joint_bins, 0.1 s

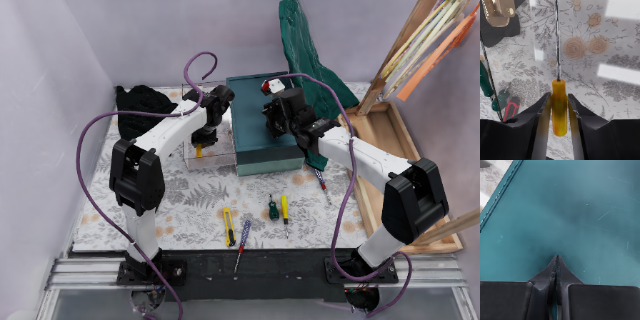R joints 32 95 73 -9 0 0, 412 -52 183, 73 44 -52, 53 -85 2, 0. L joints -29 114 101 -66 -28 -29, 379 175 127, 38 34 -86, 12 -94 -31, 17. Camera -129 21 853, 52 2 -85, -1 -100 -3

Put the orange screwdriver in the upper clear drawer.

128 128 128 128 128 128 0 128 128 128 128 128 128 0
